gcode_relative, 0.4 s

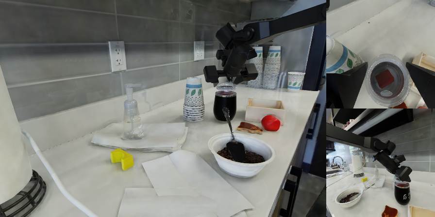R 506 -114 148, 57 -40 -72, -56 -83 2, 74. Camera 59 535 302, 76 -58 -31, -61 -79 -3

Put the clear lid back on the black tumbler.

G91 G1 X0.5 Y-1.5 Z-24.1 A0.0 B-0.1 C0.0 S67.7
